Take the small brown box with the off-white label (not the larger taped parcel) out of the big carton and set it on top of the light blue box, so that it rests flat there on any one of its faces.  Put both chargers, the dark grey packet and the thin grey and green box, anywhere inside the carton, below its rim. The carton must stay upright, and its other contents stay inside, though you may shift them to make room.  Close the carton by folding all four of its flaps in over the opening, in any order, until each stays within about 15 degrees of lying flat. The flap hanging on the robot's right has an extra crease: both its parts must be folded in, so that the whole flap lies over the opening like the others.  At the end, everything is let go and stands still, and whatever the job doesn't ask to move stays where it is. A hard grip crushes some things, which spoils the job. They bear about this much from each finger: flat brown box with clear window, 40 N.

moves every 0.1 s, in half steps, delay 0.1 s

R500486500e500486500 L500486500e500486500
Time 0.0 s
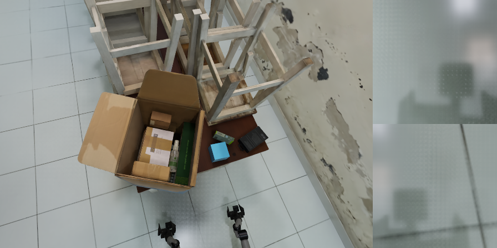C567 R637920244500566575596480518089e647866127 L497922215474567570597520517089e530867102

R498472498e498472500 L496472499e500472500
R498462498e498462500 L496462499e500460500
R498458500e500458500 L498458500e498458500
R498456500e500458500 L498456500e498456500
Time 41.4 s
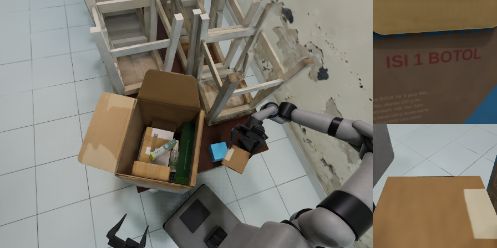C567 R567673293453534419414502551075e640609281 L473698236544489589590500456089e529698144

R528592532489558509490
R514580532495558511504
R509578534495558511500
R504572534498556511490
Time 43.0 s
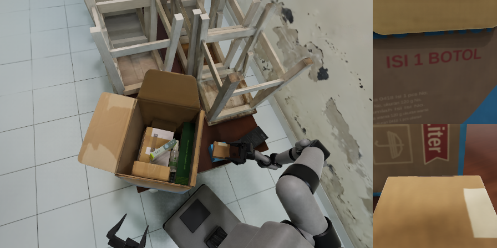C567 R574737313402512516516501599075e631658292 L473698236544489589590500456089e529698144

R494492503503498503490
R496494502
R496494502501500501504
R497494503
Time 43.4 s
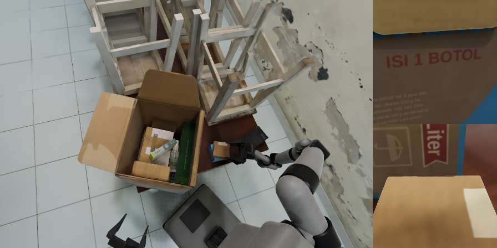C567 R573737314402512516516500599075e631659292 L473698236544489589590500456089e529698144

R497496503500500503490
R499496504
R499498501501500501504
hold
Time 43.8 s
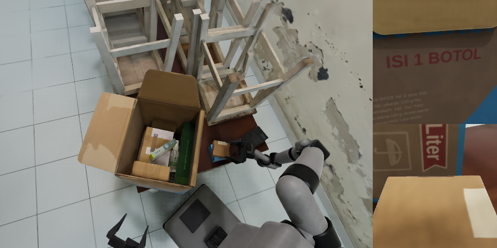C567 R573736314402511516516500599075e631659292 L473698236544489589590500456089e529698144

R500502497500500500490
hold
R500502500500500500504
R501506501
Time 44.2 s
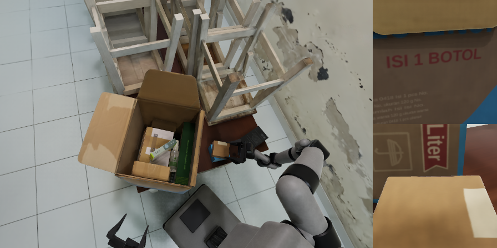C567 R573736314402510516516500599075e631659292 L473698236544489589590500456089e529698144

R500512500499500499490
R501512499
R499514499500500500504
R500518500
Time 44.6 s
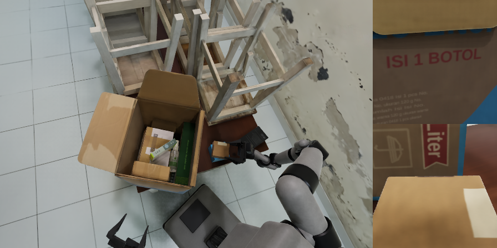C567 R573737314402511516516500599075e631660292 L473698236544489589590500456089e529698144

R499514499500500500490e514512491
R498514496e518510490
R505520491496498496504
R510522487496496496500
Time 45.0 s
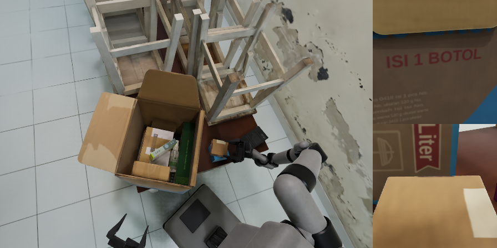C567 R572738316402508517517498598075e632663291 L473698236544489589590500456089e529698144

R500500500500500500490
R500500500
R501502501500500500504
R501504501
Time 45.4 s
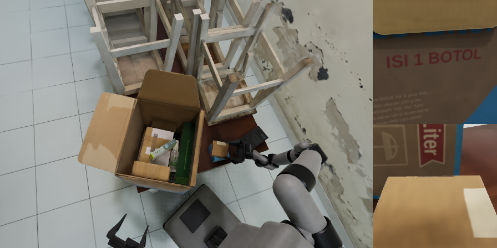C567 R572739315402508517517499599075e632663291 L473698236544489589590500456089e529698144

R500504500499500499490
R501504499
R501504499499500499504
R501504501500500497515
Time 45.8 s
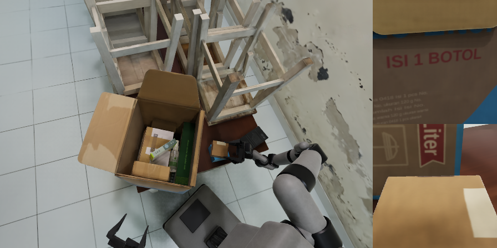C567 R572739315402508516516499599075e632663291 L473698236544489589590500456089e529698144

R500502500499500499515
R500500500500500500510
hold
hold
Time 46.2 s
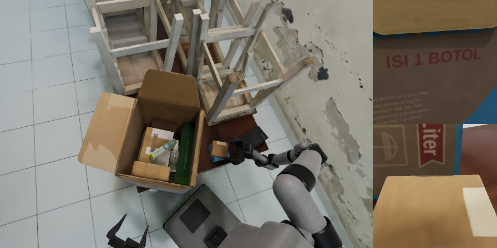C567 R572739315402508517517499599087e632663291 L473698236544489589590500456089e529698144

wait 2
R506492500
R511482497
R520452497
R523428499
R530424526520496499500
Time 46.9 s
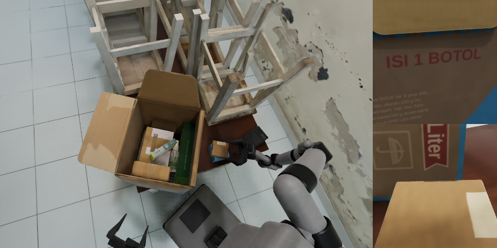C567 R575734313402510516516500599087e634658291 L473698236544489589590500456089e529698144

R534430548538492497500e519456504
R534462563551488498500e511498502
R540492565555488497500
R541520550551486496500
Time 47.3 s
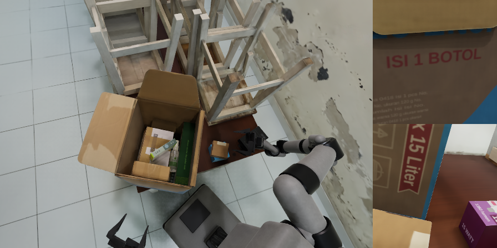C567 R580721324401506510508470595087e637652293 L473698236544489589590500456089e529698144

R532518544550484500500
R531510557551494501500
R537514554550504503500e523584461
R538520544541522506460e541586437
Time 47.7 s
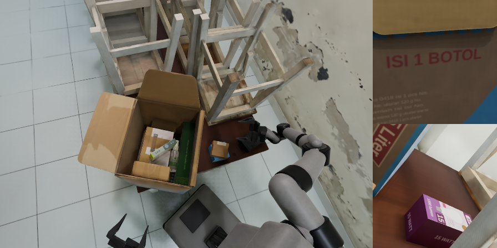C567 R587721338400504505501434576087e637664291 L473698236544489589590500456089e529698144

R535522539534536510460
R532528525521546509460
R526522522512552514460
R533528517505546494463
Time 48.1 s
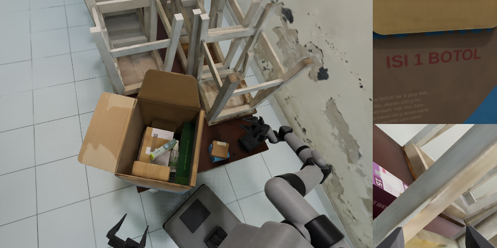C567 R592722349405494530522419554029e645677277 L473698236544489589590500456089e529698144

R543532521502542474480e548516411
R543538510494522453500e547496424
R540544499484510447500
R537552490480502443500
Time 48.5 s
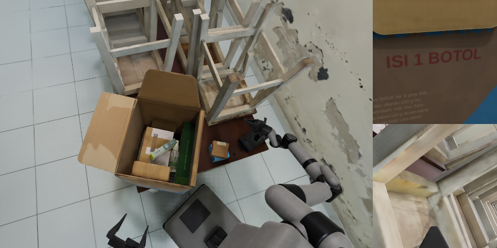C567 R600726354416512552517413547000e653680262 L473698236544489589590500456089e529698144

R534546493481500444500e517500453
R532544495481500444500e500520450
R540538499484504447500
R537532505484504447500
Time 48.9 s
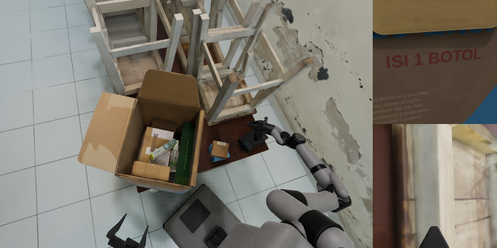C567 R607735354430552549482420558000e657679254 L473698237544489589590500455089e529698144

R535532503484502444500
R534534499486502448500e494510495
R535530500487502452500e492510500
R526518505489502465500
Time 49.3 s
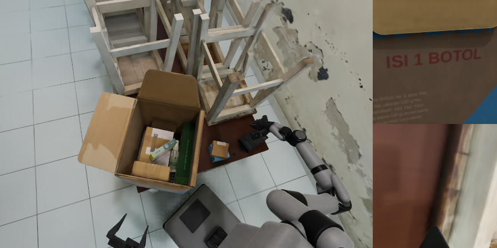C567 R615743354457580542454440566000e657680252 L473698237544489589590500455089e529698144

R514508508494500475500
R504502507500500486500e490512502
R497498503e490516496
R494498500
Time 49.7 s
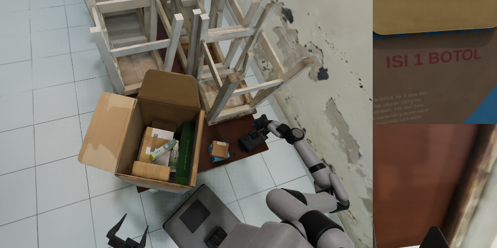C567 R618744355470587540446450568000e656680253 L473698237544489589590500455089e529698144

R498504496
R498504496
R498502496
R499502499
hold
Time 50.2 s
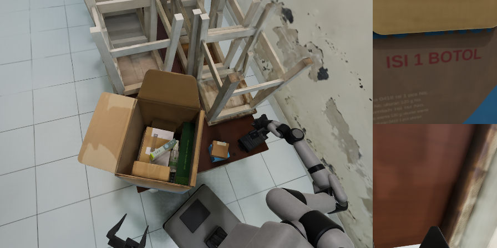C567 R618744355470587540447450568000e656681252 L473698237544489589590500455089e529698144

hold
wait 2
R488526492499506501500
R477552484499512501500
R475564482500510503500
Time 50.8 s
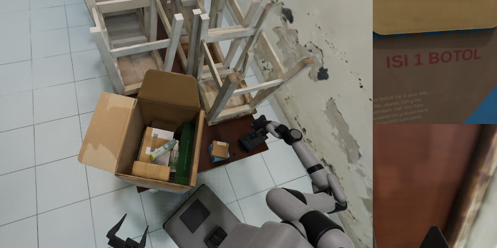C567 R616748354471587539448451570000e655683252 L473698237544489589590500455089e529698144

R487556493503506503500e468544487
R503532494e468544475
R515520481
R529512461
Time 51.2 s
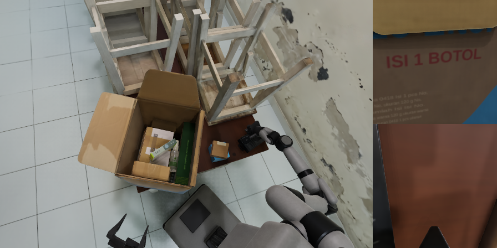C567 R614758351472587541451450571000e651689248 L473698237544489589590500456089e529698144

R537506452e491518439
R537504444e485524431
R534508441
R535508445
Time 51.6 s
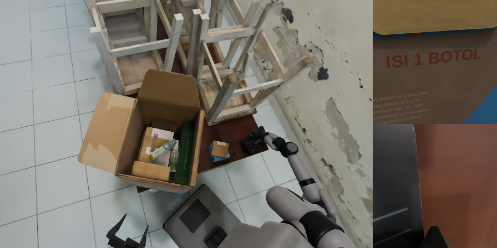C567 R620758343471586542451449571000e649692239 L473698236544489589590500456089e529698144

R531510450e483514451
R524510460e472522460
R518508473
R505480491
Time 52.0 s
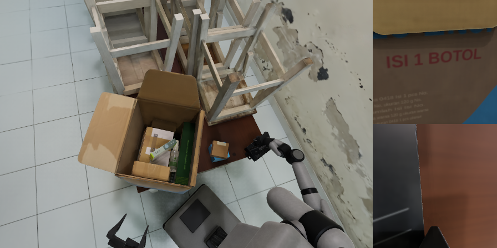C567 R625758336471586543452449571000e646694231 L473698237544489589590500456089e529698144

R500456500e476518491
R505434494510500507540e465520470
R507428484520500516540
R531440450535502524531
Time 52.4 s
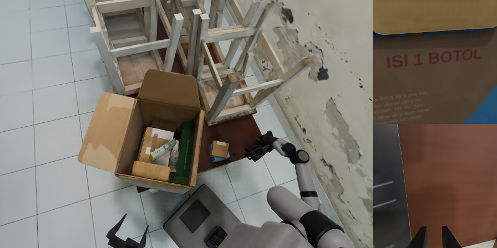C567 R626749335470584545452446569019e642696226 L473698236544489589590500456089e529698144

R551454419545502531511e444512411
R565466405545504534540e428518424
R564468415545506537540
R552464428545502534535
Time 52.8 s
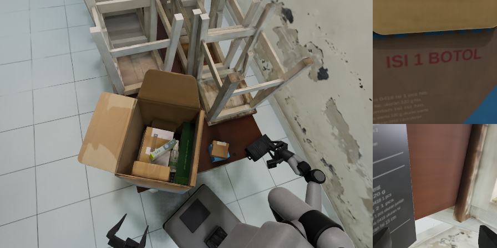C567 R634738321454557567467418547063e633698213 L473698237544489589590500456089e529698144

R549468431543502530516e462516497
R539476446532502522507e461520510
R523480467523504519500
R505484491514500511500
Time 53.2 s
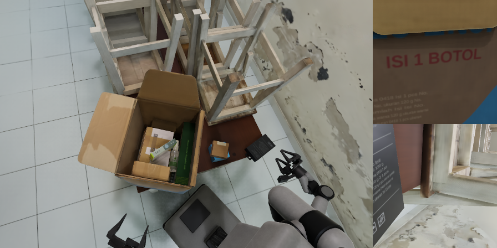C567 R643733308447529579484404525087e626700211 L473698237544489589590500455089e529698144

R503492497504500504500
hold
hold
R500496500
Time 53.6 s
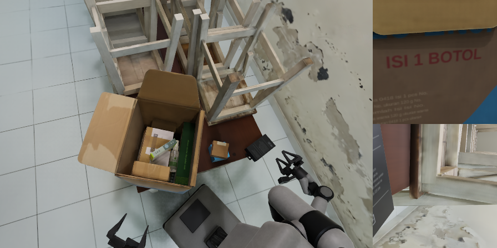C567 R643732308446525580486403521088e626701211 L473698237544489589589500455089e529698144

R500496500
hold
hold
hold
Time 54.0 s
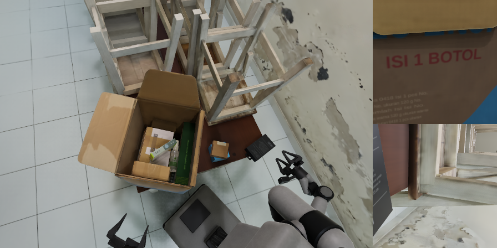C567 R643731308446525580487403521088e626701211 L473698237544489589589500455089e529698144

R503514500e501514501 L500514500e497514500
R503528500e501528501 L500528500e497528500
R500538500e501538501 L500538500e499540501
R500542500e501542501 L500542500e499542501
R500542500e501544501 L500544500e499544501
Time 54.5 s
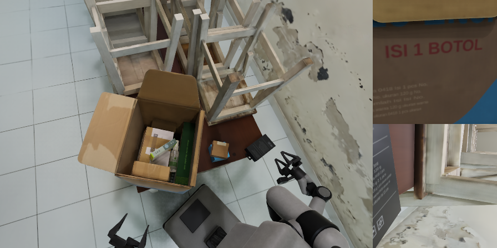C567 R644736308446525580487403521088e626705211 L473702237544489589589500455089e529702144

R499542501e501544501 L500544500e497544500
R499542501e501544501 L500544500e497544500
R500542500e501542501 L500542500e499542501
R500542500e501542501 L500542500e499542501
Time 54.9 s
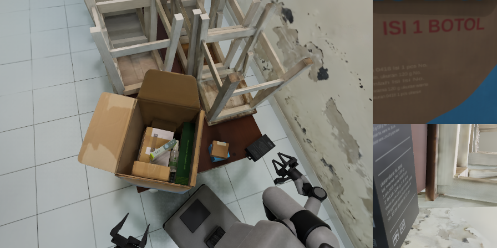C567 R643743308446525580487403521088e626712211 L473709237544489589589500455089e529709144

R499542501e501542501 L500542500e499544501
R499530501e501532501 L499532499e499532501
R499518501e501520501 L500520500e497520500
R500510500e501512501 L500510500e497512500
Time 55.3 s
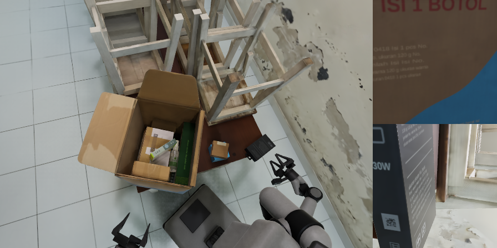C567 R643748308446525580487403521088e626718211 L473715237544489589590500456089e529715144

R500508500e503510500 L499508499e499510499
R500508500e501512499 L499508499e499512499
R500506500e501512499 L500508500e499512499
R499510499e501512499 L501510501e497512500
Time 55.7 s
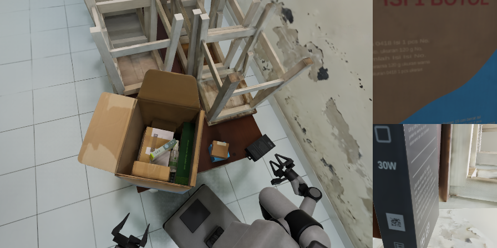C567 R644750308446524581487403521088e625718211 L473716236544489589590499456089e529716144

R500508500e503508500 L501506501e500508500
R499508499e503508500 L500506500e499508499
R499508499e501510499 L500506500e499510499
R500506500e501512499 L500508500e499512499
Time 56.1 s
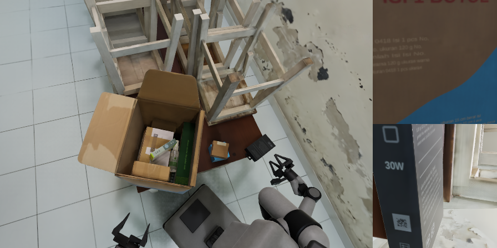C567 R644751308446525580486403521088e625720211 L473717236544489589590499456089e529717144

R499506501e503512497 L501508501e499512499
R499510499e503512497 L501508501e499512499
R500510500e503508500 L500506500e499508499
R500508500e503508500 L500506500e499508499
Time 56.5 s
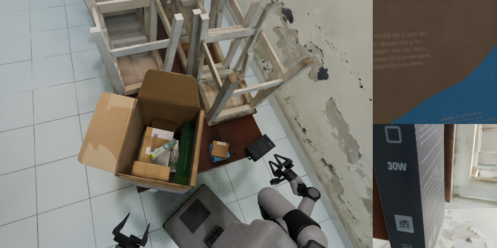C567 R644752308446524581487403521088e625721211 L473718236544489589590499456089e529718144

R500506500e503510497 L500504500e499510499
R500506500e503512497 L500506500e499512499
R499510499e501510499 L501510501e499512499
R500510500e503508500 L501508501e499508499
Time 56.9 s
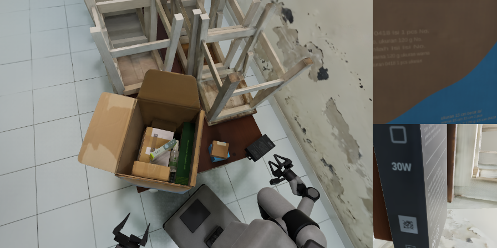C567 R644752308446524581487403520088e625722211 L473719236544489589590500456089e529719144

R500508500e503508500 L500506500e499508499
R500504500e503508497 Le499508499
Re503508497 Le499508499
Re503508497 Le499508499
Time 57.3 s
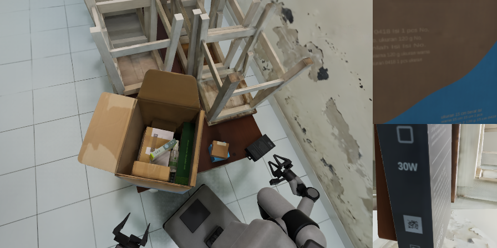C567 R644753308446525580487403521088e625722211 L473720236544489589590499456089e529720144

Re503508497 Le499508499
Re503508497 Le497506497
hold
hold
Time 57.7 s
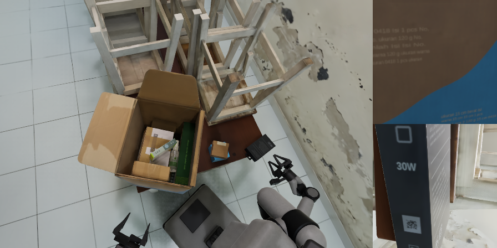C567 R644753308446525580487403521088e626722211 L473720236544489589590500456089e529720144

R499504499
hold
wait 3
R478506509503496500500
R457510517
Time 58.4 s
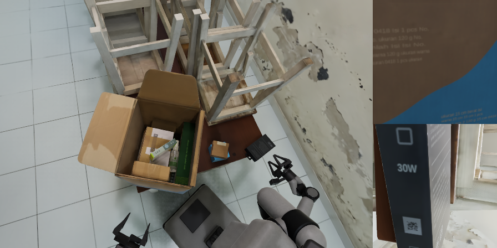C567 R643754308445525580486403521088e625723212 L473720237544489589590500456089e529720144

R450510524503496500500e462522522
R457510528503496500500e463522528
R466508531
R474508531
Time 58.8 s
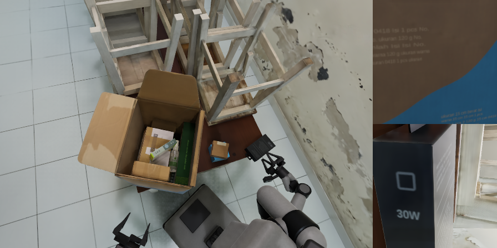C567 R635756312443523579486403518088e620725215 L473720237544489589590500456089e529720144

R481506520
R488498513
R497496506499502499460
R499496504500502500460
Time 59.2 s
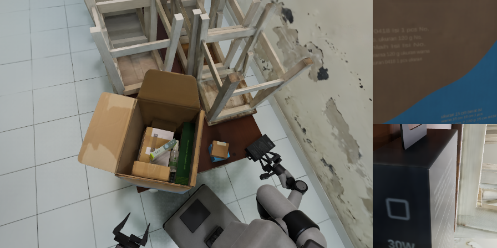C567 R631757315442524578486403519081e619726217 L473720237544489589590500456089e529720144

R501496501501502499460
R501496501501500499473
R501496501501500499489
R501496501500500500491
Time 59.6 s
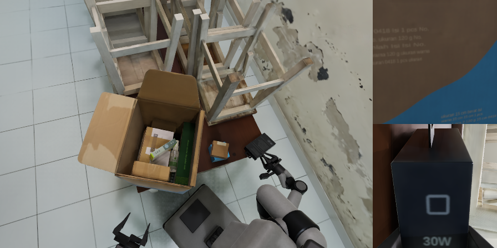C567 R631757316443524578486403520036e618727217 L473720237544489589590500456089e529720144

R501498501500502500491
R500498503503500500491
hold
hold
